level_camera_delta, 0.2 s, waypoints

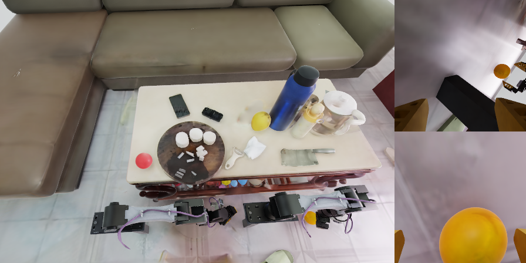R 719 1218 162, 16 99 -4, -26 1 -97, 93. L 205 1219 166, 78 61 16, 49 -74 46, 55. Camera 1290, 0 85 53, 100 0 0

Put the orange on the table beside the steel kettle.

R475537493501501510500 L500500500500500500501
